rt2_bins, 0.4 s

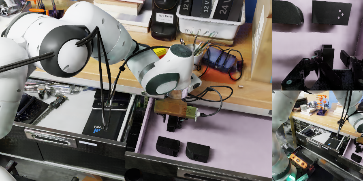R 552 -338 257, 2 1 -100, -7 100 1, 46. Camera -219 -437 1197, 67 21 -71, 30 -96 0

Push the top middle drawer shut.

0 88 153 156 124 128 127 113
